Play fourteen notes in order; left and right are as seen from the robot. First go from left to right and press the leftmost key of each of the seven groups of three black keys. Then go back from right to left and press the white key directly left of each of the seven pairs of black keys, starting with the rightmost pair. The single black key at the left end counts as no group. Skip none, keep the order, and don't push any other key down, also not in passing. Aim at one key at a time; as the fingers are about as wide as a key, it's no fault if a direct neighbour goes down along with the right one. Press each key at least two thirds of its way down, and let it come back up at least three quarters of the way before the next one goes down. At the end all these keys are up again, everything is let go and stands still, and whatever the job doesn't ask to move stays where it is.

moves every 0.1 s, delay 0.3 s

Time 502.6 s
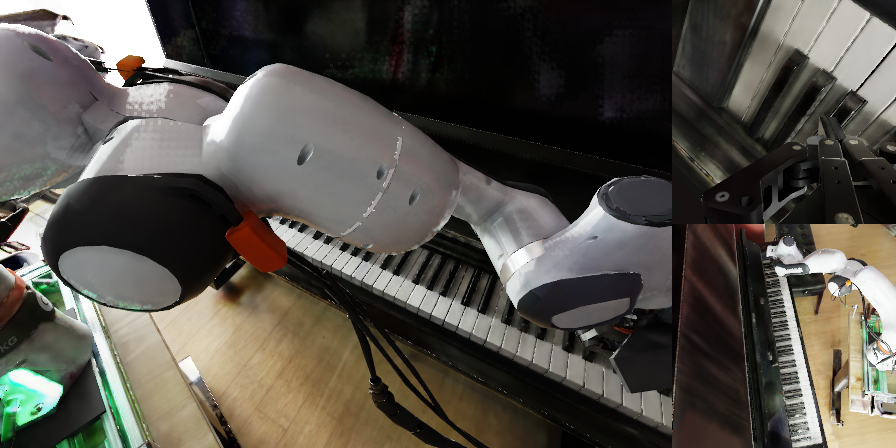C544 R610631308546589500411546500001e468542304

R502502500
R501503500
R501503500
R501503500
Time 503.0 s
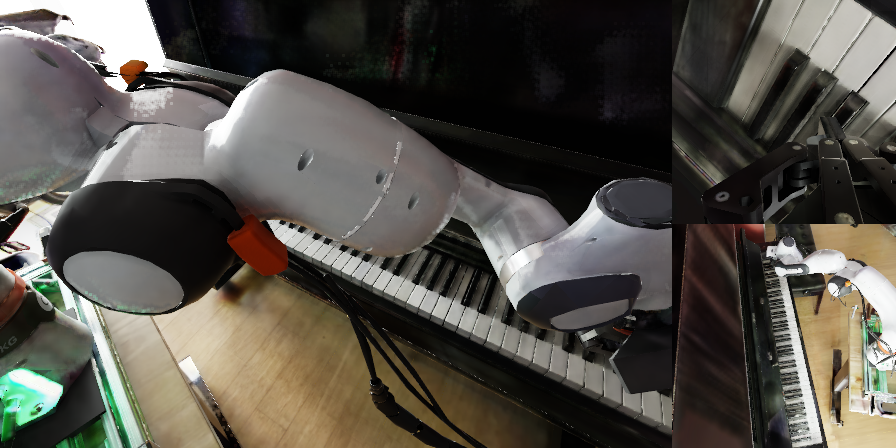C544 R611631308546589500411546500001e468543304

R501503500
R502503500
R502503500
R502503500
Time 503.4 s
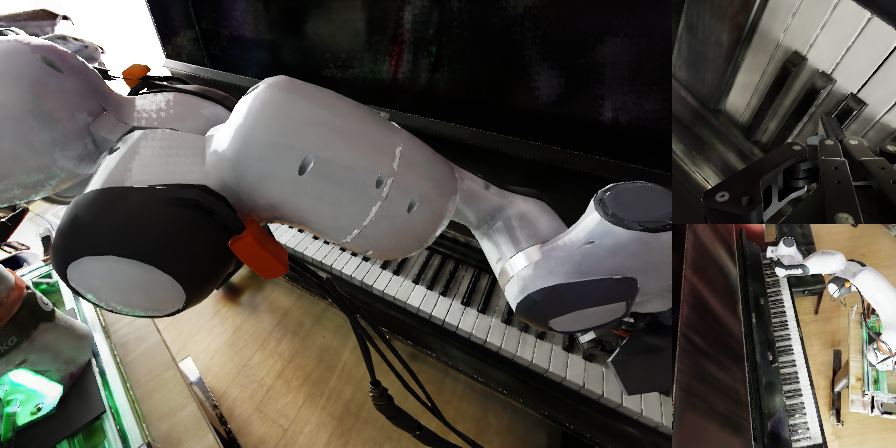C544 R611633308546589500411546500001e468544304

R501502500
hold
hold
hold
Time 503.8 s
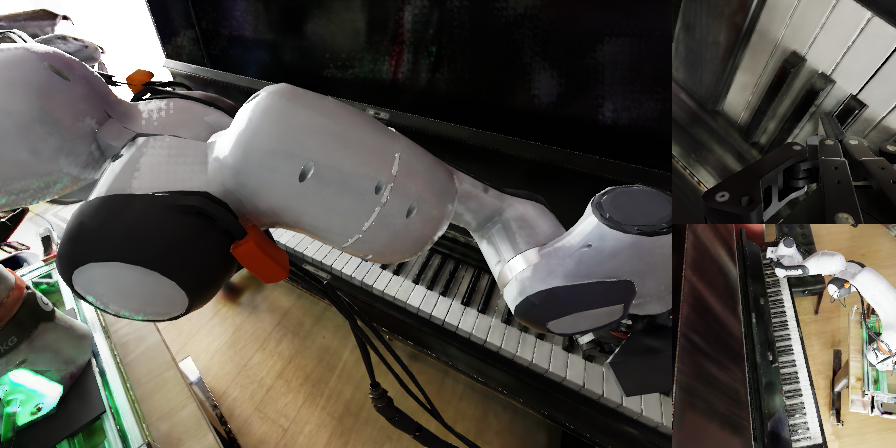C544 R611633308546589500411546500001e468545304

R500488500
R499476499
R488471498503507506500
R475469496506515511500
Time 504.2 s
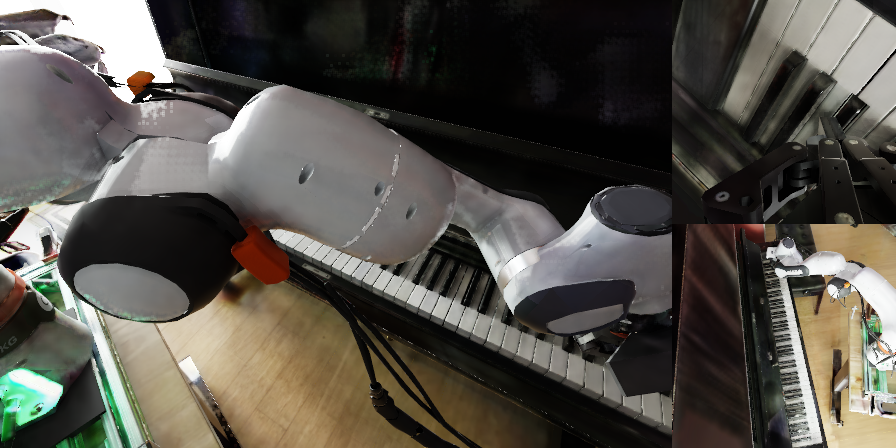C544 R611633308546589500411546500001e468545304

R458475495508523518500
R446481493509529521500
R439487493509531523500
R436492494510532523500
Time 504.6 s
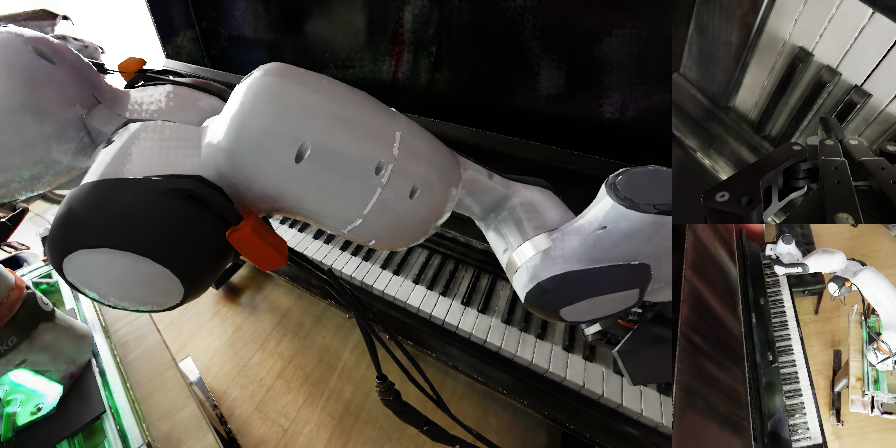C544 R610628308543590499410543506001e468541305

R441500495509529520500
R448507495507526518500
R460510495504518512500
R470510497503511508500
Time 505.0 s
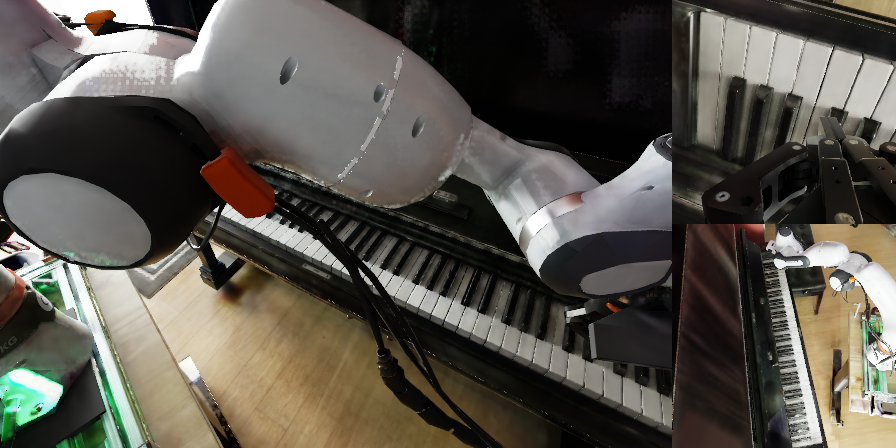C544 R598626307524597498409523534001e467531305

R478506499502507505500
R483502499501505503500
R488498499501504502500
R490497499501503501500
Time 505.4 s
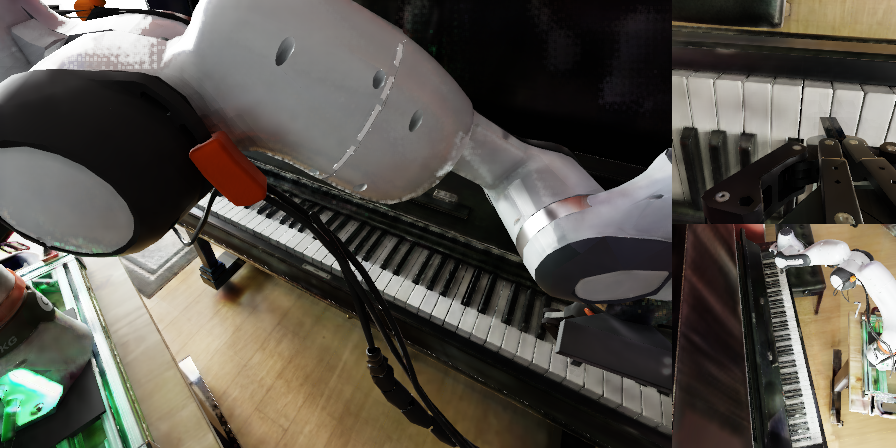C544 R589631305513599500413511549001e467528305

R491497499501503501500
R492497499501503501500
R493498499501503500500
R493499499500503500500
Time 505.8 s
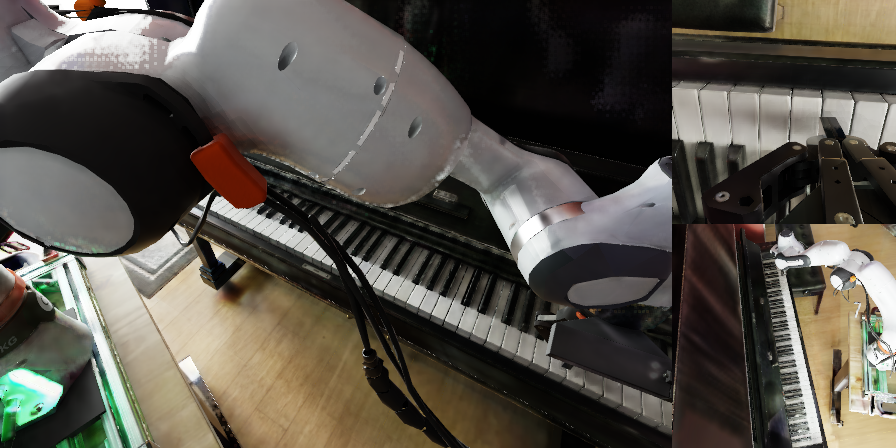C544 R587633306511599500414510550001e467528305

R494500499500503500500
R495500499500503500500
R496500499501503500500
R496501499501503500500
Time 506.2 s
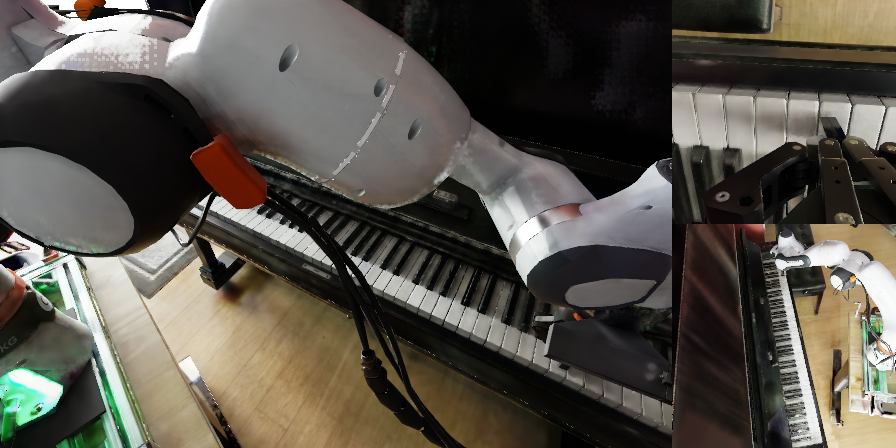C544 R586634306511599500414509550001e467528305

R496503499501503500500
R496503498501503499500
R497504498501503499500
R497504498501503499500
R497504499501503499500
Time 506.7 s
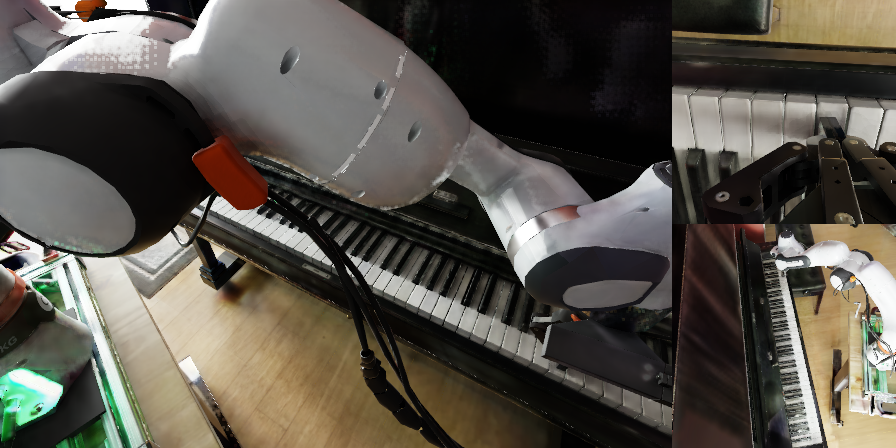C544 R586635306510599500414509550001e467528305

R498503499501503499500
R498502498500503499500
R498501499500503499500
R498501499500503499500
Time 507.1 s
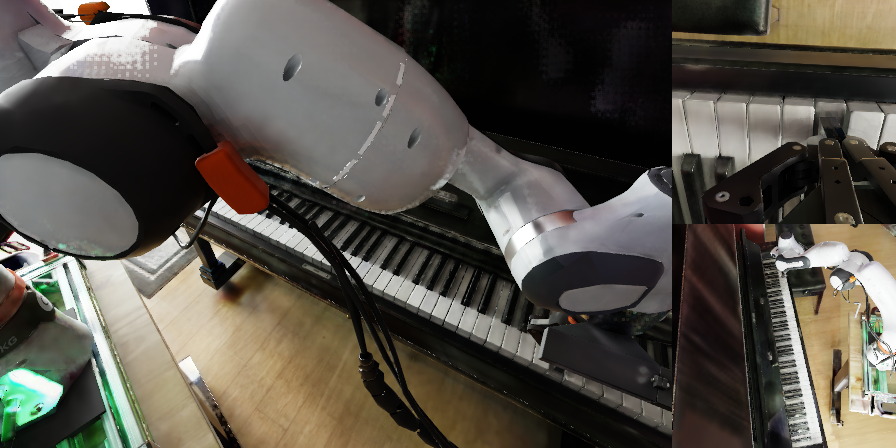C544 R586636306510599500414509550001e467529305

R498501498500503499500
R498501498501503499500
R498501499
R497501499
R496501499
R496501499
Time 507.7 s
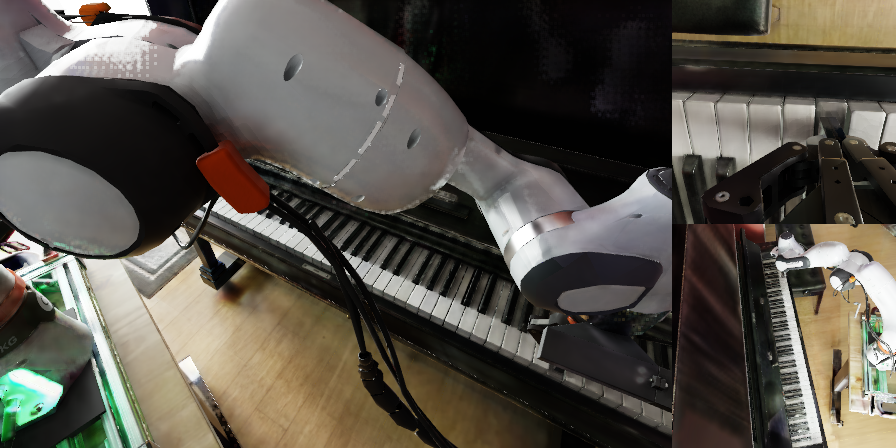C544 R586636306511599500414509551001e467529305

R495488499
R494475500
R472471513500500503500
R449470527500500505500
R425476542500500507500
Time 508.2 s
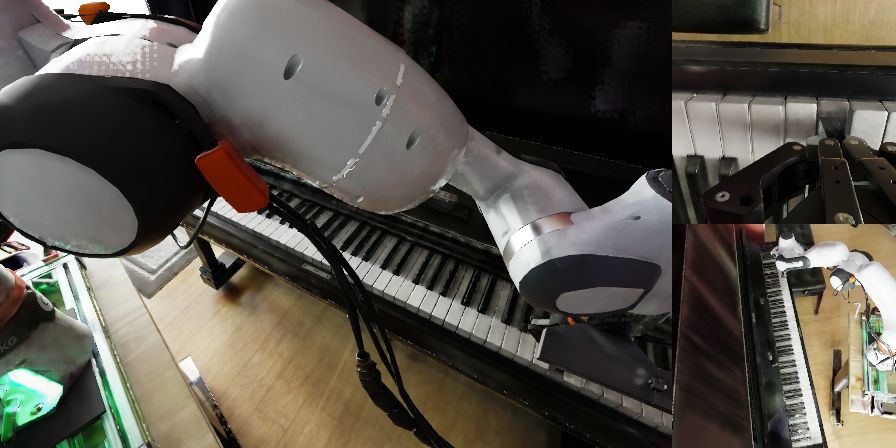C544 R586636306511599500415509552001e467529305

R408481550500500509500
R402488549500500509500
R402492545500501509500
R423496529500501506500
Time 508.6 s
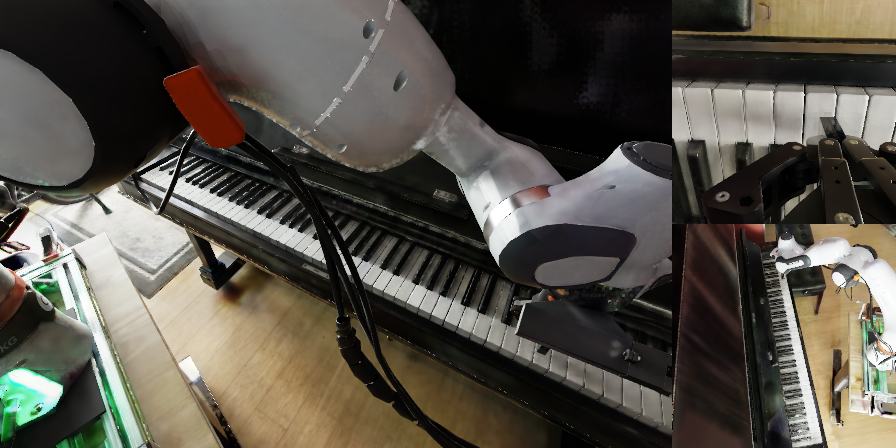C544 R580632311510600500415508552001e465519308

R445498517500500504500
R467498505
R482499500
R490498500
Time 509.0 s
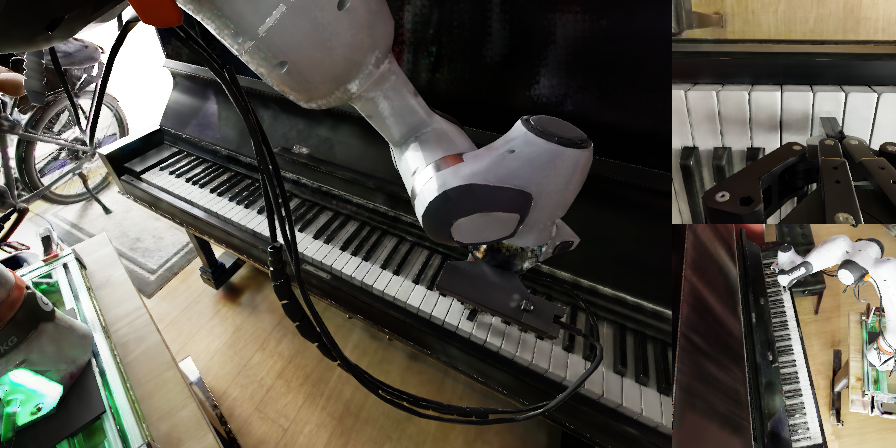C544 R554633326501600500415501552001e457502315

R494498502
R496497504
R497497504
R497497504
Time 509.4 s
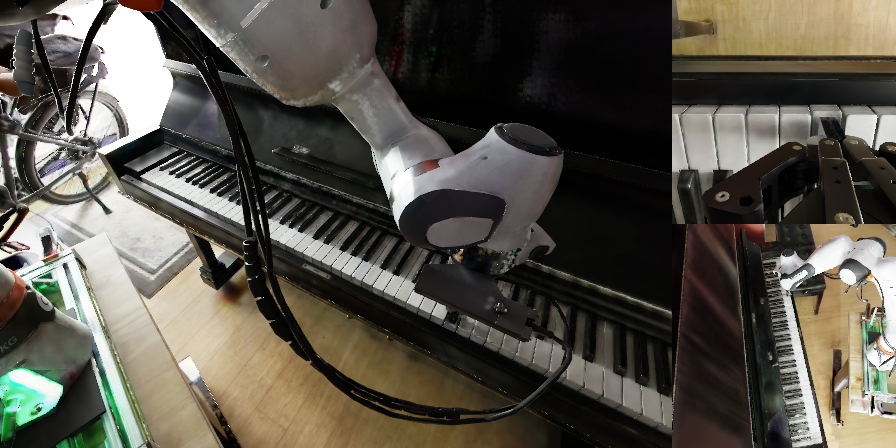C544 R549636326500600500415500552001e455499315

R497498505
R497499505
R497500505
R497500505
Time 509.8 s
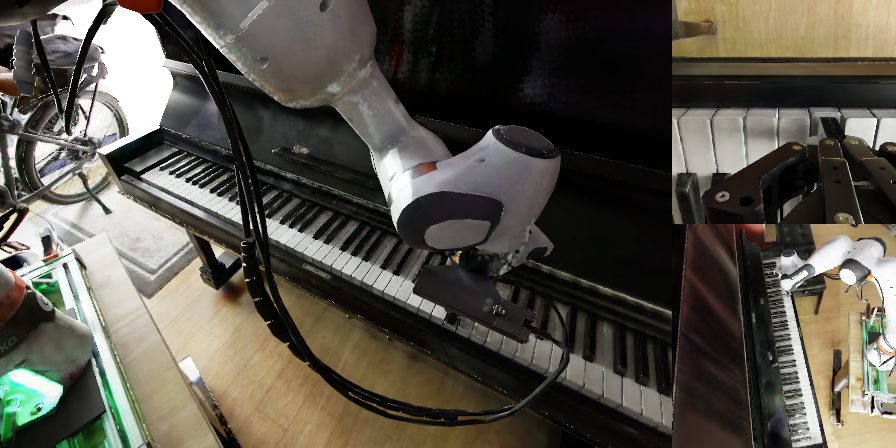C544 R549636326500600500415500553001e455499315

R497501505
R497501505
R497500505
R497500505
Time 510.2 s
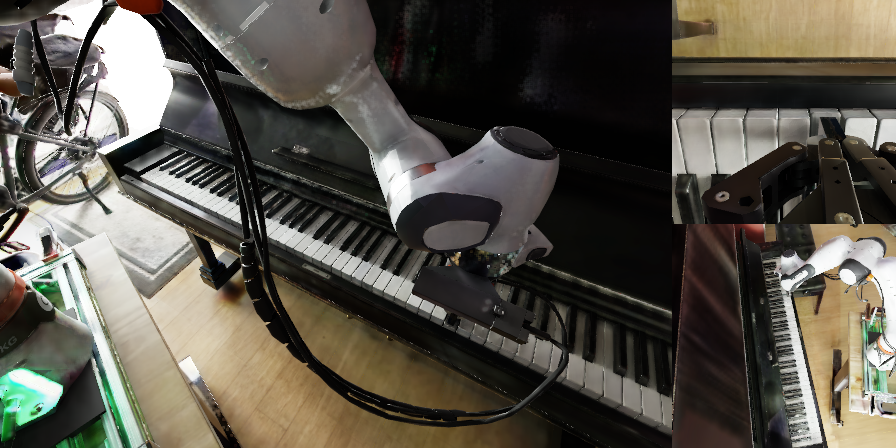C544 R549636326500600500415500553001e455499315

R497500505
R497500505
R497500505
R497500505
R497500505
R497488505
R496475506
R475471519
R454469532
R432475543
R419480549
R418487547
R421492542
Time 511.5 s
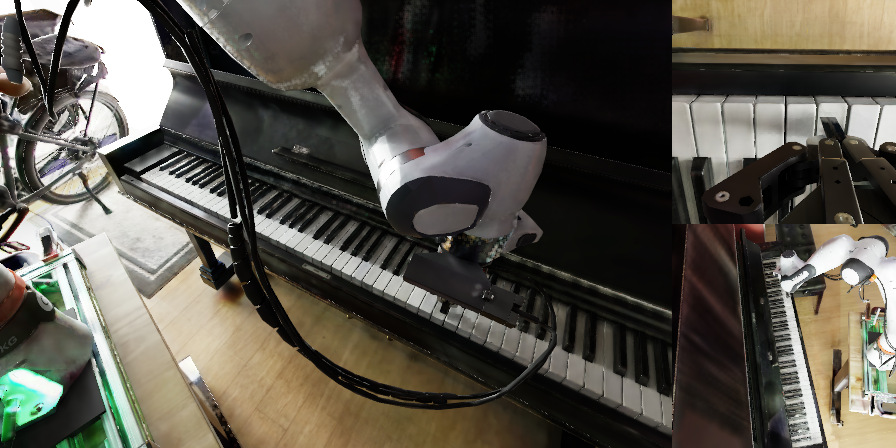C544 R543633331500600500414500552001e452495317

R442496527
R462498514
R483499503
R496499498
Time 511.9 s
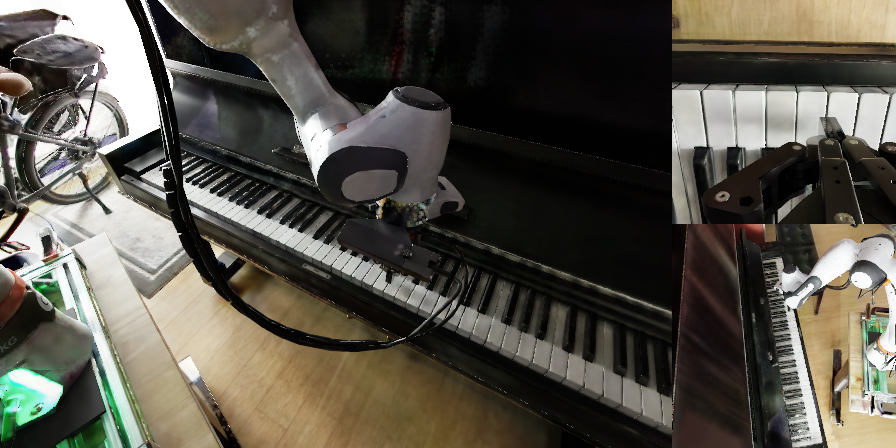C544 R521633347498600500414499551001e443486323

R501499497
R503499498
R504500498
R504500498
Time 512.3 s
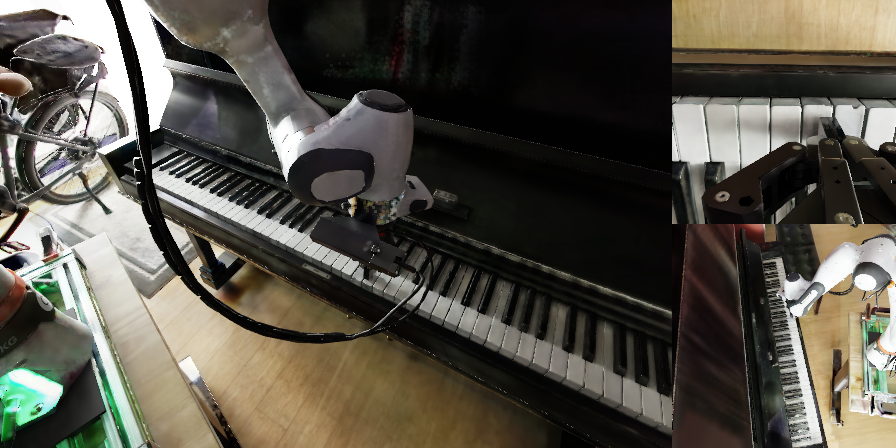C544 R513635349499600500414499551001e440484324

R505501499
R505501499
R505502499
R505502499
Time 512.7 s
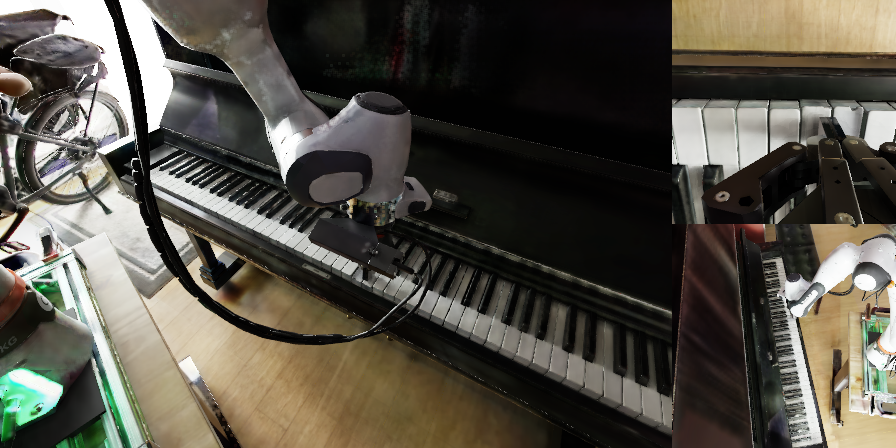C544 R512635349499600500414499551001e440484325

R505502499
R505501499
R506500499
R506500499
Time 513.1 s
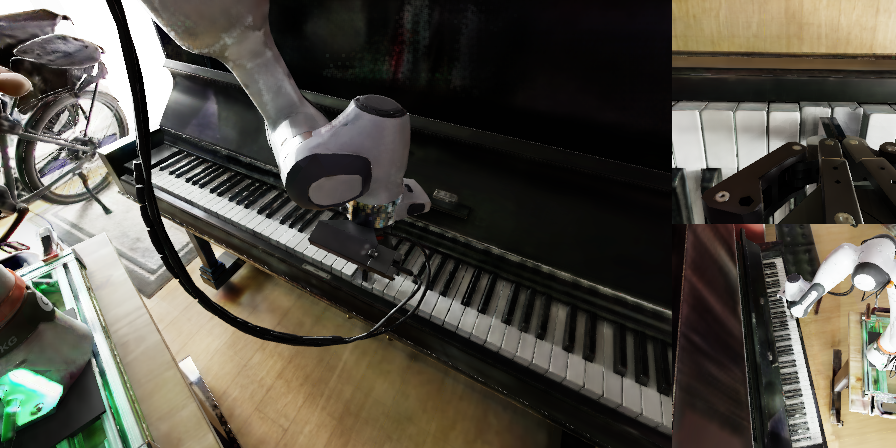C544 R512636349499600500414499551001e441484325

R506500499
R505500499
R505500499
R504500500
R503500500
R503500501
R502500502
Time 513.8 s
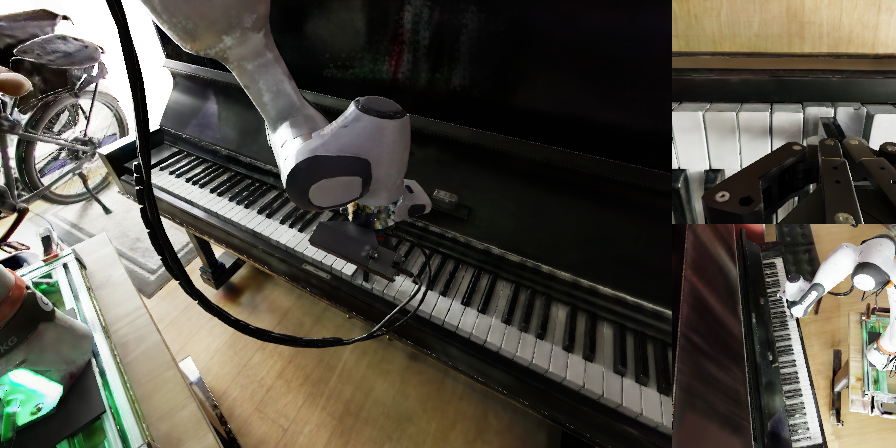C544 R513636349500600500415499552001e441484325

R501500502
hold
hold
hold
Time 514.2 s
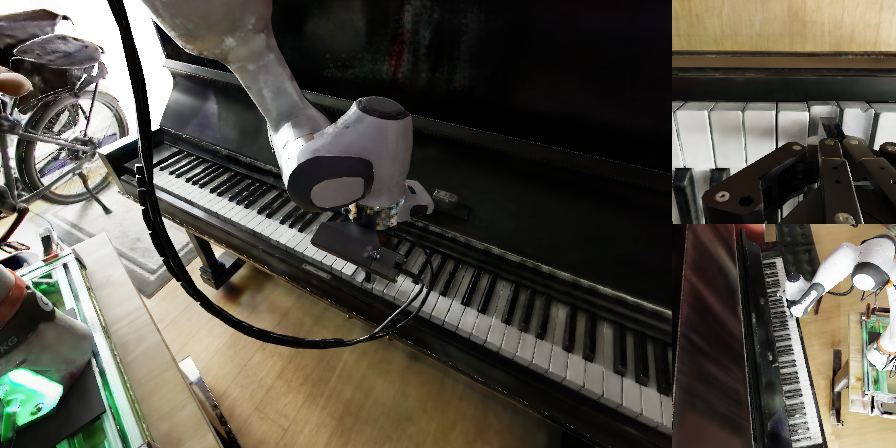C544 R514636349500600500415500552001e441485324

hold
hold
hold
hold
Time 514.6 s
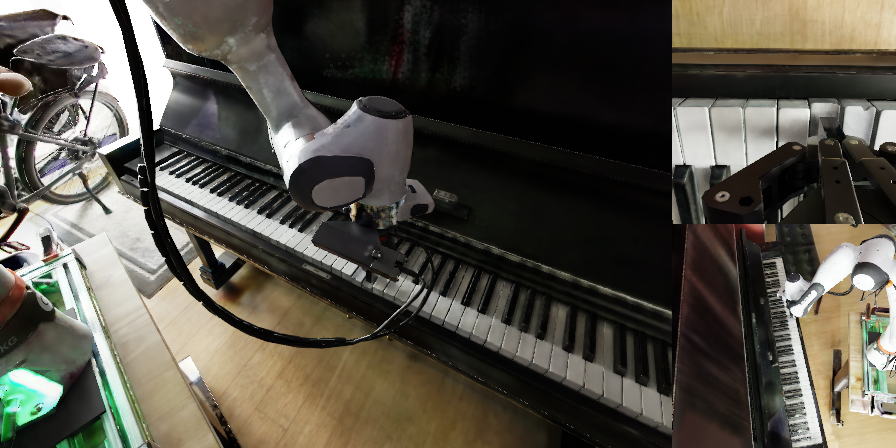C544 R514636349500600500414500552001e441485324

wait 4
R498500500
hold
R497488500
R496475501
R476471514
R456469526
R433475538
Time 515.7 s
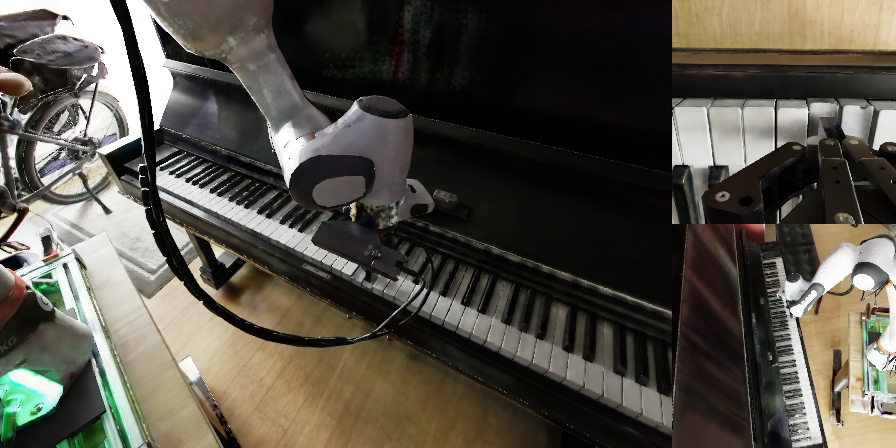C544 R514636349499600500414499552001e441484325

R418481545
R417488543
R423494539500500496500
R446499523501501496500
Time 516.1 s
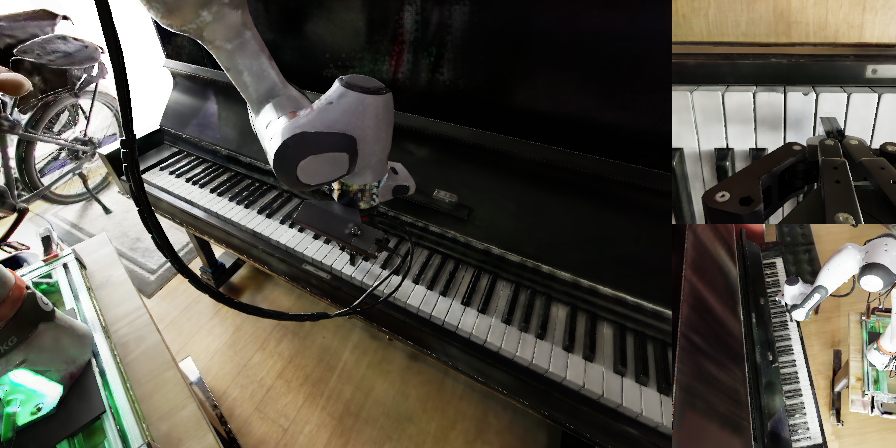C544 R503632358497600500415498552001e435480326

R467503511501501496500
R488503501501501496500
R499504496501501495500
R504504496502500495500
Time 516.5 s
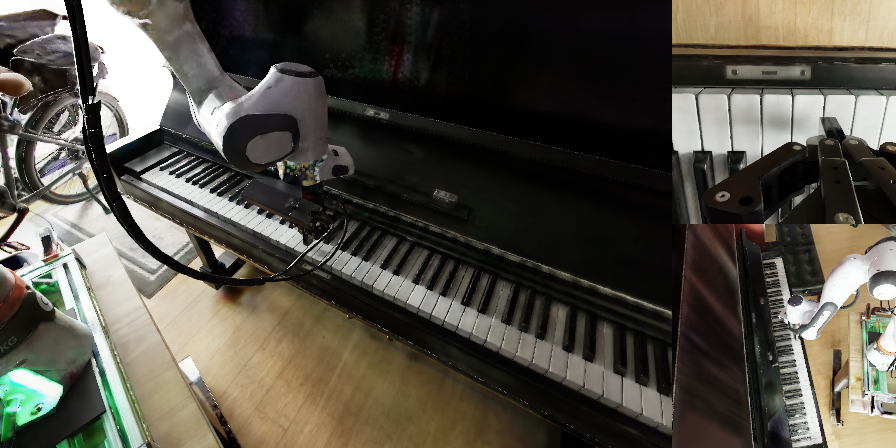C544 R480633371496600498414497551001e427476331

R505505496502500496500
R504505497501500496500
R504504497501500497500
R504503497501500497500
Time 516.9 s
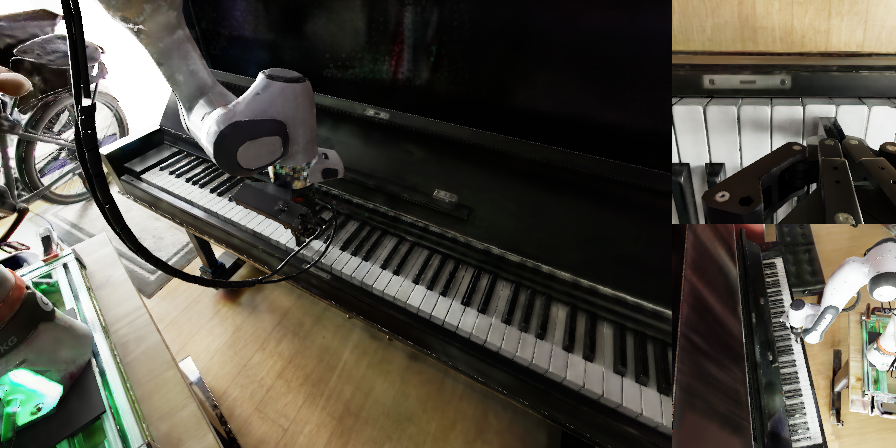C544 R478635371497600499415498552001e426476332

R505502498501500497500
R505501498501500497500
R505501498501500497500
R505501498501500497500
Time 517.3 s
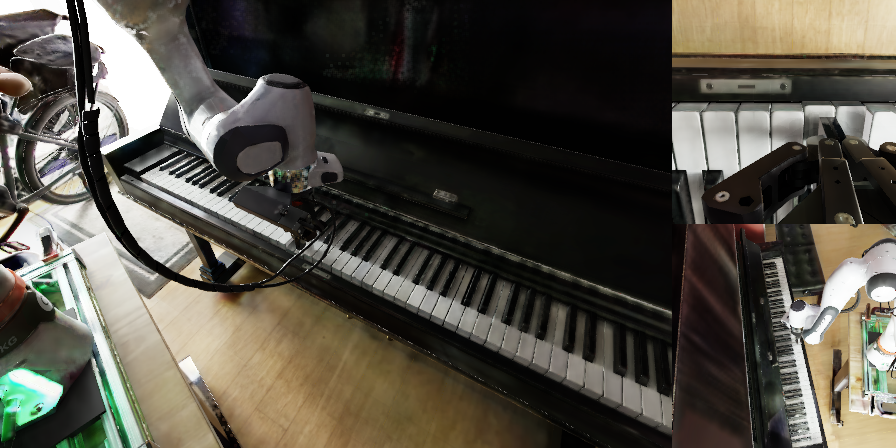C544 R477636371497600499415498552001e427477333

R505501498501500497500
R505501498501500497500
R505501498501500497500
R505501498501500497500
R505501498501500497500
R504488499501500497500
R503475500501500497500
R482471513501500497500
R460469525501500497500
R435475537
R420481544
R420488542
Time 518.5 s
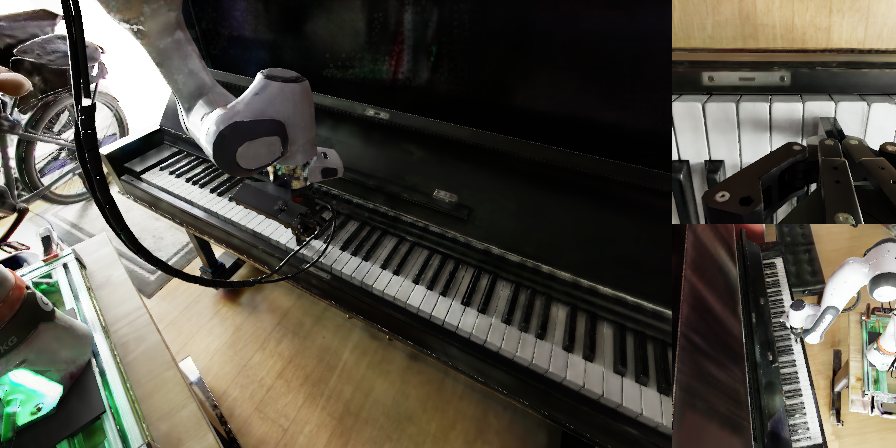C544 R477634373498600499415499552001e425476333

R426494538
R450499525502501497500
R472502514502501497500
R491504504503501497500
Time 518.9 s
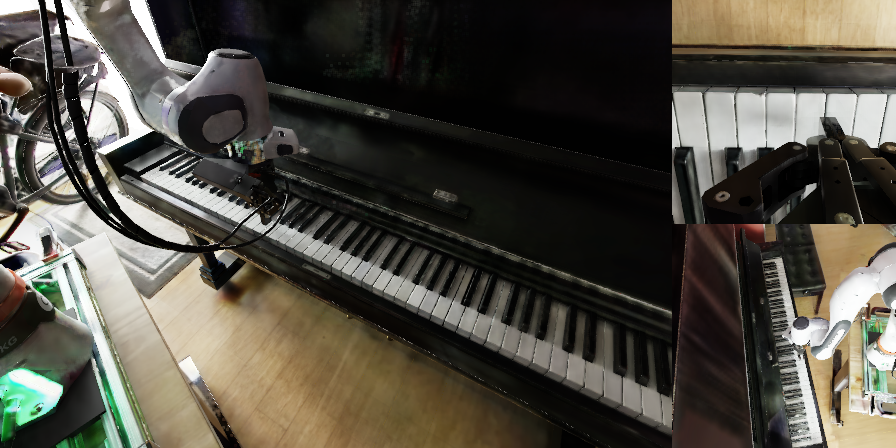C544 R457631385498600498414499552001e416473336

R502506500503501497500
R505506498503500497500
R505506498502500497500
R505504499502500497500
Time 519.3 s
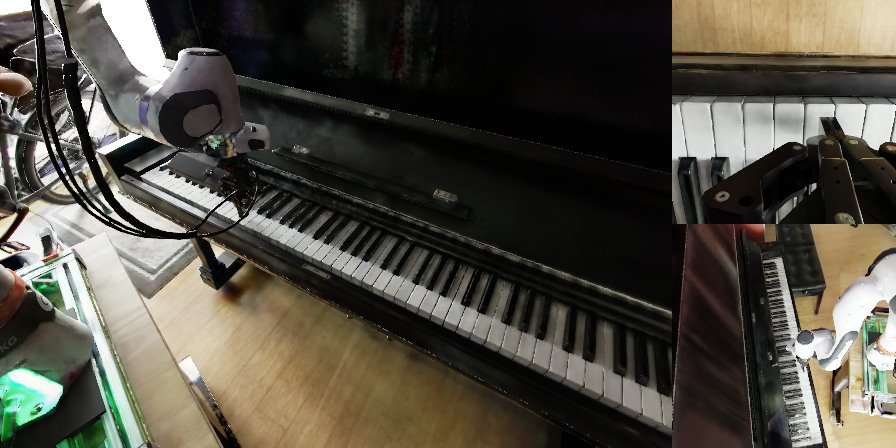C544 R442633392498600497414499552001e412473339

R505502500503500497500
R505501501503500497500
R505501502503500498500
R505501501502500498500
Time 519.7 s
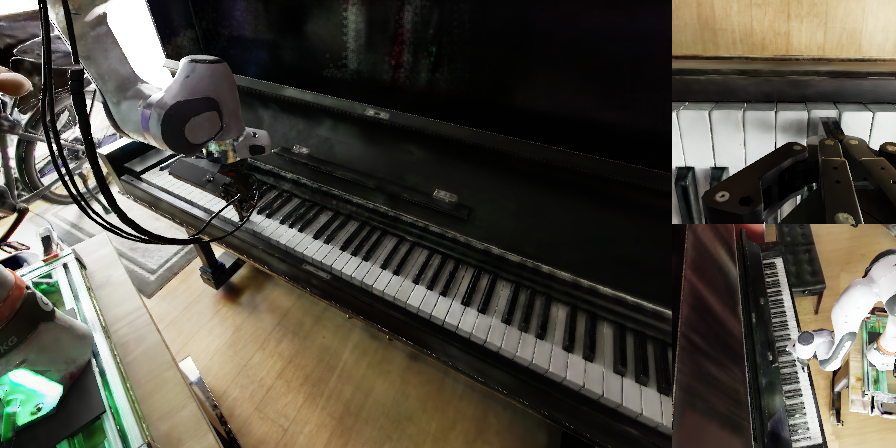C544 R442635391498600497414500552001e413474341

R505501501502500498500
R505501502502500498500
R506501502503500497500
R506501502503500497500
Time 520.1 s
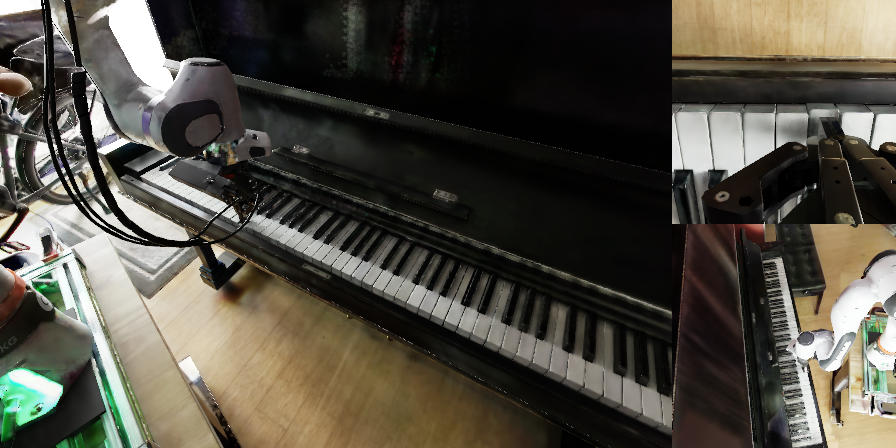C544 R442636391498600498414500552001e413474341

R506500502503500497500
R505499502502500498500
R505499502502500498500
R505499502502500498500
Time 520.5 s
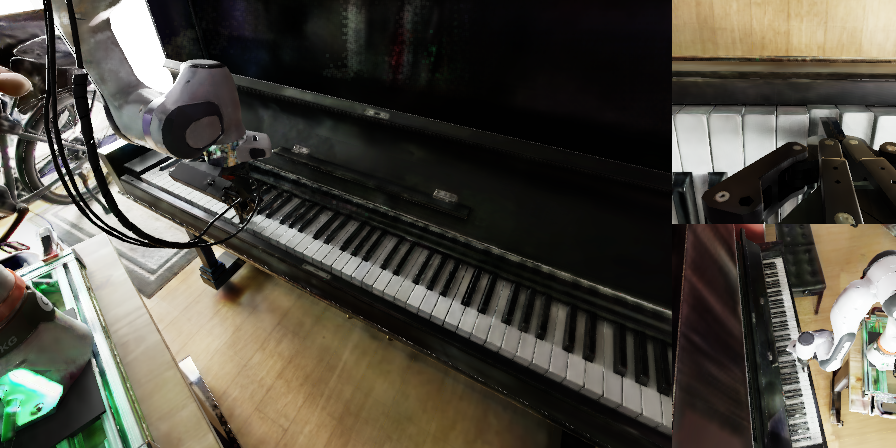C544 R442636391498600498415499552001e414475342

R504499502
R502499501
hold
hold
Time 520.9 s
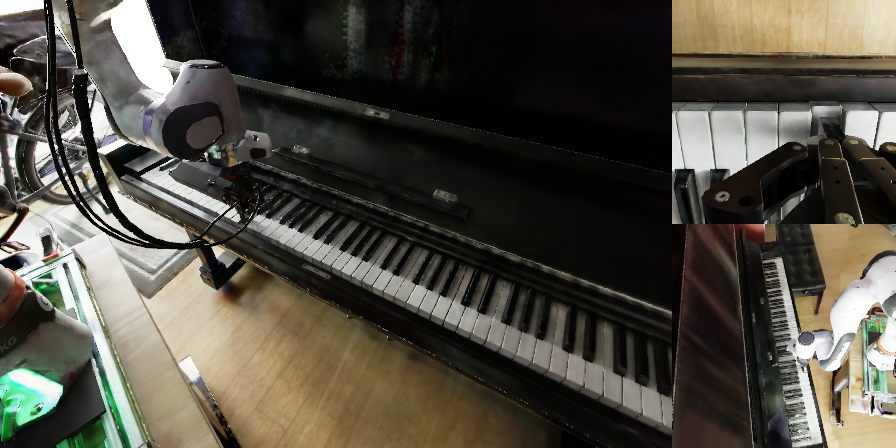C544 R443636391499600499415500552001e414475342

hold
R500499498
R500499498
R500499498
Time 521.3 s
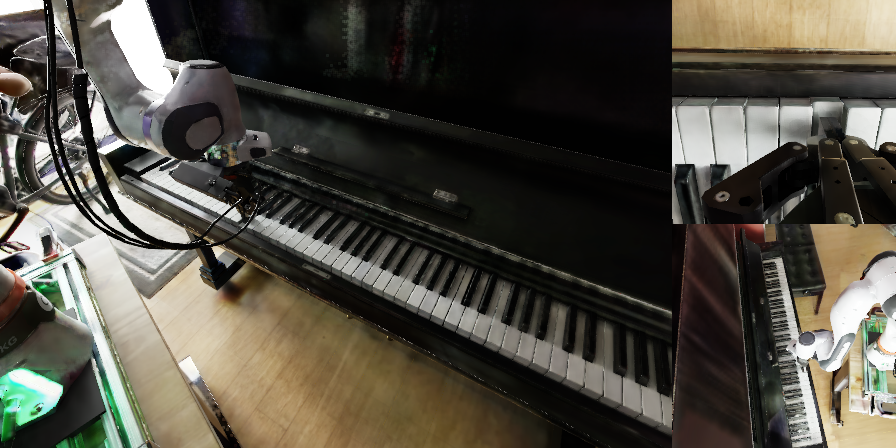C544 R444636392500600499414500552001e413475342

R500499498
R500499498
R500499498
R500499498
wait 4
R499487500
R498475501
R477472514
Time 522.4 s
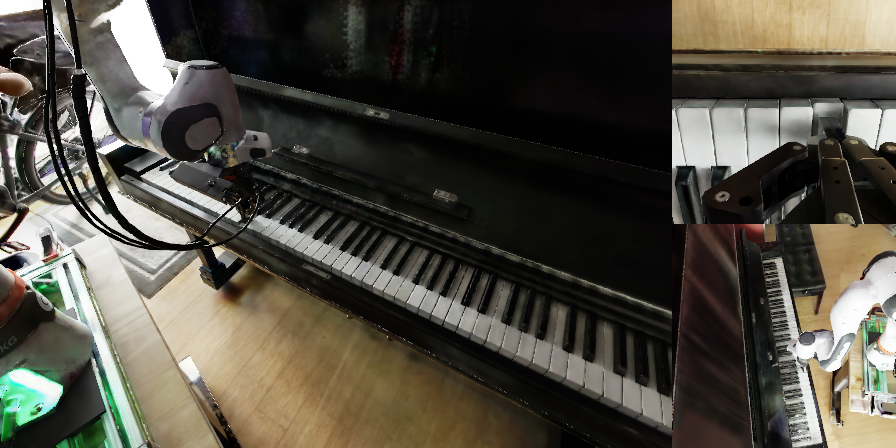C544 R444637392500600500415500552001e413475342

R455472527
R431480541
R415487550
R414497550
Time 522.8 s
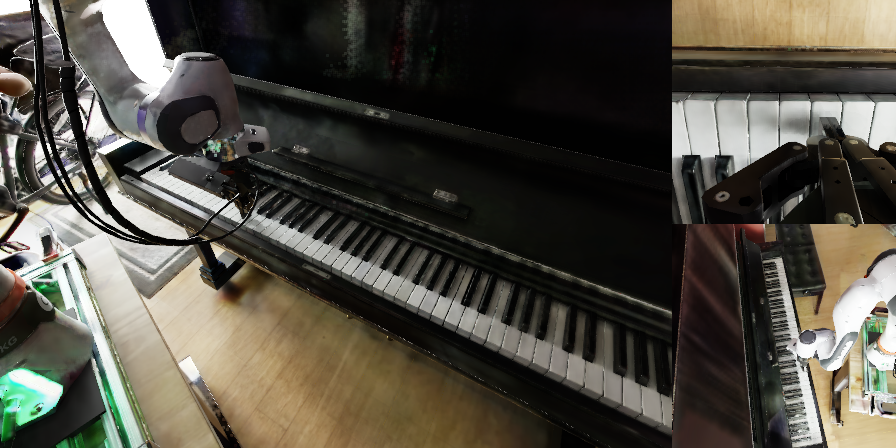C544 R443632393500600500414500552001e410473340

R421504547
R447510536
R468516527
R488520517498502499500
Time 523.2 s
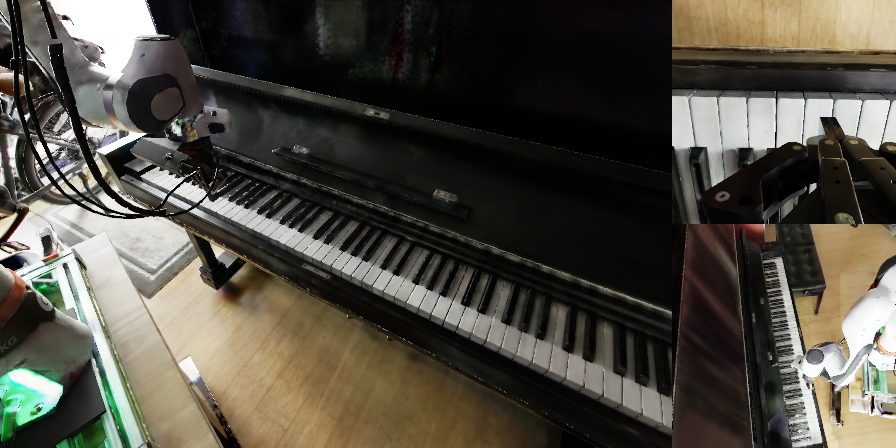C544 R422629404500600501414499551001e402471341

R497521512
R501519511
R500516512
R499513512
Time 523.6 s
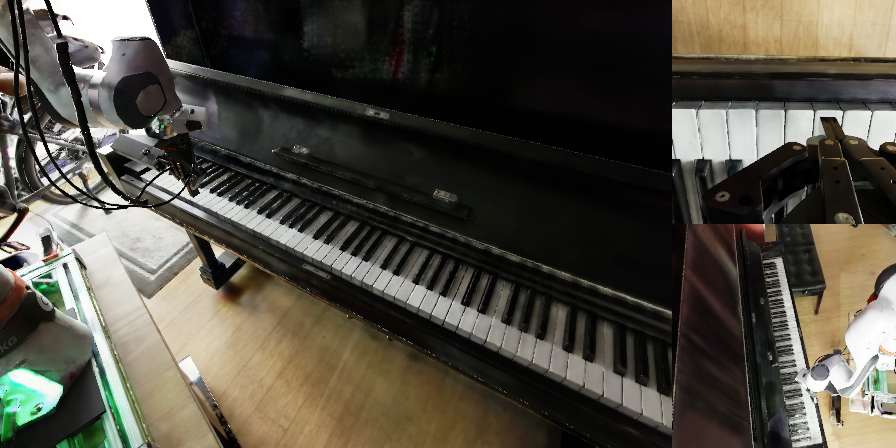C544 R408631410499600501414499551001e398473345

R498511512
R497510512
R497509512
R497508512
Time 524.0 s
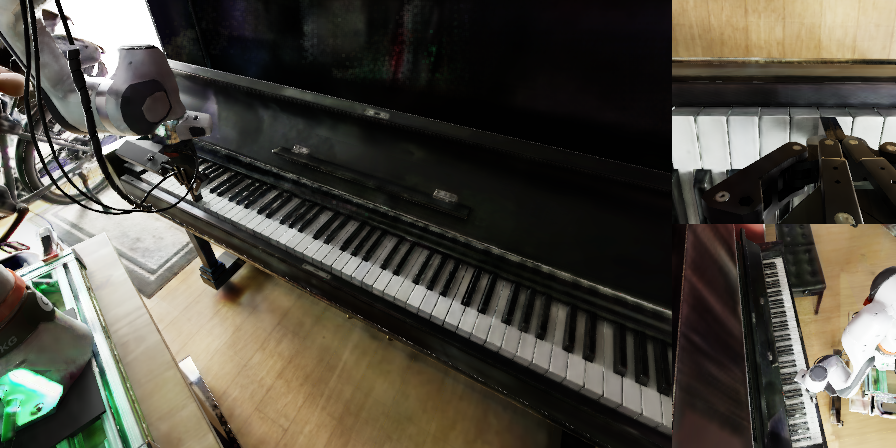C544 R409634410499600500415499552001e399474348

R498508512
R498507512
R498507512
R498506510
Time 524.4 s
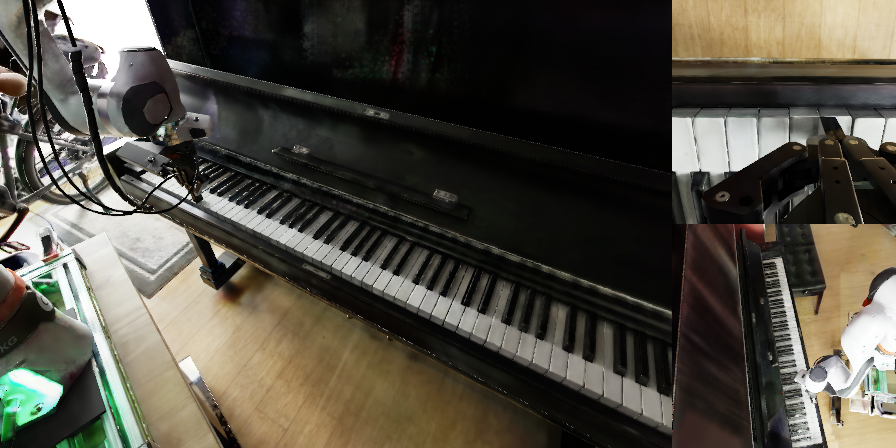C544 R408635410499600500415499552001e399475349

R498505507
R500503503
hold
hold
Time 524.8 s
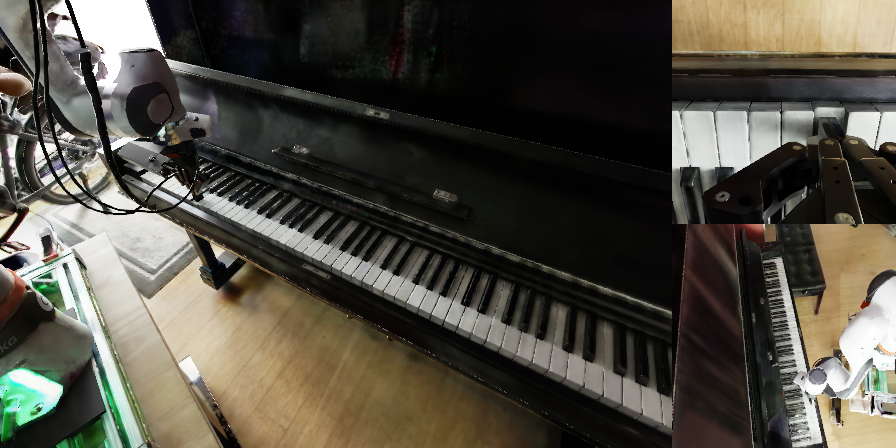C544 R408636412500600500415500552001e399476350

hold
R498487500
R497475501
R476471514
R455469526
R432475536
